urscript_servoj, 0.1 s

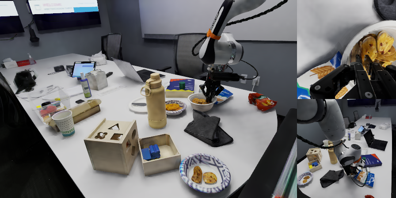R joints -41 39 12 -126 8 167 -2, 478 -239 47, 10 13 -99, 63 76 17, 13. Camera 65 546 484, 69 -59 -43, -68 -73 -10
servoj([-0.7181, 0.6815, 0.2067, -2.2052, 0.1483, 2.9141, -0.0262])
rq_move(216)

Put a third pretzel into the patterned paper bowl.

servoj([-0.7287, 0.6922, 0.2146, -2.1984, 0.1492, 2.9231, -0.0341])
rq_move(238)
